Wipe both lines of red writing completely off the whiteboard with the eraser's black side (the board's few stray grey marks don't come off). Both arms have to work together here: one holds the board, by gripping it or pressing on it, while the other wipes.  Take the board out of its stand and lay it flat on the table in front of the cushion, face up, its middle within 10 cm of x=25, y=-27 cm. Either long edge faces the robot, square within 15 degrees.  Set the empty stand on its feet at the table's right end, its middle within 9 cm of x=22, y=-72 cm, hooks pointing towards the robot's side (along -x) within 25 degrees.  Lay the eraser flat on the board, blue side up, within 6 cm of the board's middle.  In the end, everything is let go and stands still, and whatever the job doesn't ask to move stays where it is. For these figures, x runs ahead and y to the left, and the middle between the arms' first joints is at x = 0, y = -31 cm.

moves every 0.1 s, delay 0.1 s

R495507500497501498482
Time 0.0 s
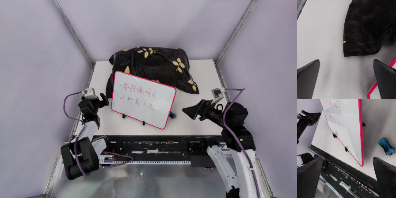C560 R546648320437529572568566533085 L410686362492527596599489511085

R490514500493502495482
R482526499488503491470
R480535503484507488482
R489531508486511489487
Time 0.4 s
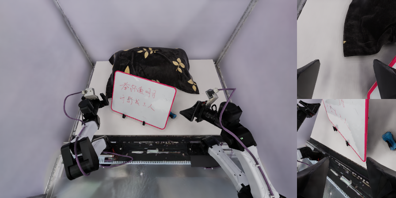C560 R540652317434537565569565533056 L410686362492527596599489511085

R492533511488515487481
R491532510491516485482
R489528506493513486487
R486530504494512484483
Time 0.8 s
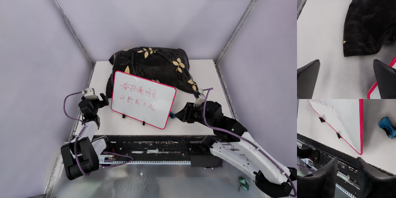C560 R533663317443555561579558522032 L410686362492527596599489511085

R487529506497514483484
R489522506499513486489
R484520502502511485489
R484517502505511485489
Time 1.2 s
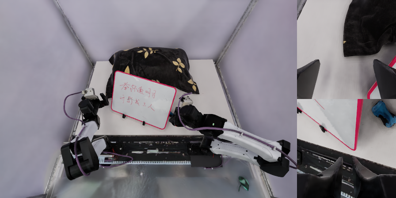C560 R527676315459571557590542513014 L410686362492527596599489511085

R484510502507509487493
R482512499509507487496
R482514500511508486500
R484511499511506488500
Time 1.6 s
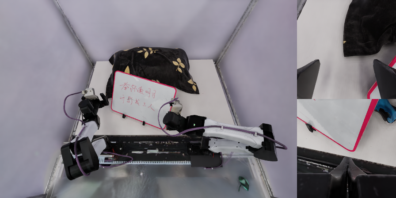C560 R521684312473576559596525512000 L410686362492527596599489511085

R481513498513505487500 L500499498500502499500
R481512498516504487500 L500498496499503498500
R483506500516503489500 L500498496499503498500
R491506508514503492500 L502495494499507496500
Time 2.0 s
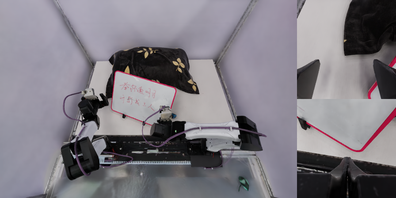C560 R513692308485575564599508514000 L410687361492529596599488512085

R500504518513503494500 L504491492499510495500
R507501528511503497500 L504488490499512493500
R511504534509502498500 L506483491500514493500
R519503537507500498500 L508479493501516494500
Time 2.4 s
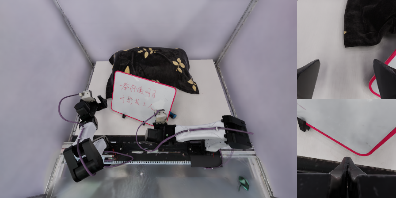C560 R511696310489571569599502513000 L409689357498533594598482509085

R521499535506497498500 L508479493501517494500
R518492530506493500500 L509480491501518494500
R516491528504491501500 L509480490500518493500
R516494527503490500500 L510481490500518493500
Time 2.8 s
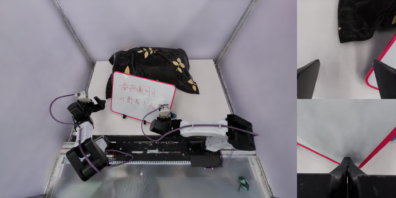C560 R518698320490569572599501513000 L408686354509534593597474500085

R516495527503489499500 L511482489500519493500
R514496527503489498500 L513486488499518492500
R513496526502488498500 L514487487499518492500
R511496527502488498500 L517487487500518492500
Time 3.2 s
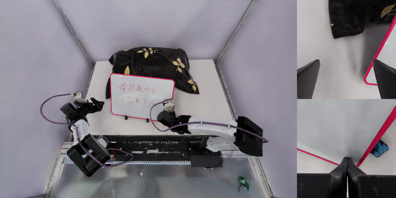C560 R524698329486568572598501519000 L409684350522536591594467490085

R511496528502488499500 L518487486500518492500
R509496528502488499500 L519487486500517491500
R507496528502488500500 L519487485500517491500
R505495528502487500500 L519487485501516490500
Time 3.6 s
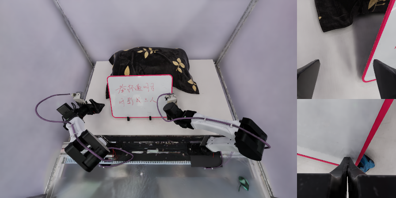C560 R529698338482569570597500525000 L412683346536537586590460480085

R504496528502487500500 L519486485501516490500
R502498529502487500500 L520486484501516490500
R500498531502487500500 L520484484502515490500
R497495533503487500500 L520484484502515489500
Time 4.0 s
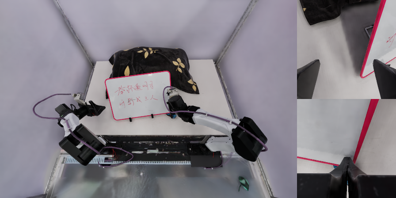C560 R533699346477570568595500532000 L415683342548538579584453471085

R494489536504488502500 L520483484502514488500
R491485535506488503500 L519482486503513488500
R491485533506489503500 L519481488503511489500
R493484519506491502500 L519480490504508490500
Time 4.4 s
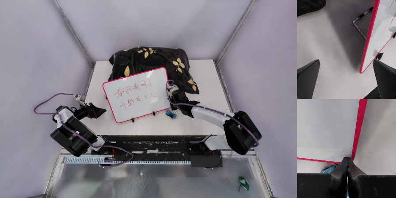C560 R534701354472571564592501539000 L418684338561537570576447462085

R495482507505493502500 L517480493504506491500
R499476489505494502514 L515480496504505492500
R503469476506495503510 L514481498504504492500
R505473477505496502509 L511482500504502492500
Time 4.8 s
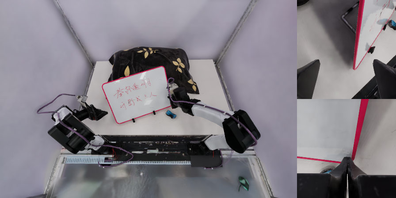C560 R534698356468570564590501544006 L422683334567535565571444457085

R503475471505493502518 L510482501504502492500
R498478468504490502518 L510483501503502492500
R497480463504488502514 L510483501503502492500
R495473462506485504520 L509483502503501493500
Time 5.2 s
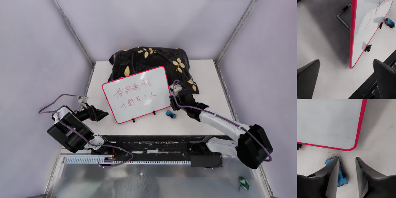C560 R535689349462564567588501548028 L424683333570534563568442455085

R494471463507484504519 L508483503503500493500
R494474463506484504514 L507483504503500493500
R495485472504488502500 L506483505503500493500
R496489476503489501512 L506484505503500493500
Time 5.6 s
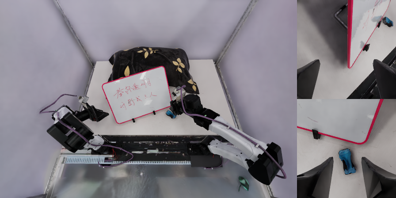C560 R533678339449555567581502559047 L424683332571533562567442454085

R497493479502490500512 L505484505503499493500
R497492478502490500509 L504484505503499494500
R496489480503491501500 L503485505503499495500
R497491483503492501500 L502488504502499496500
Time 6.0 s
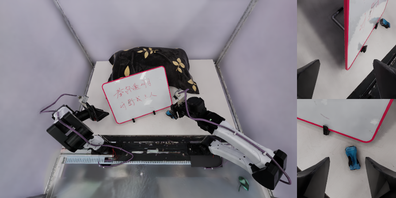C560 R532675334443552564576502565059 L425681333572530563566441453085

R497493486503493500500 L502493502501499497500
R497493488503494500500 L501498500
R497494490502494500500
R497494491502495501500
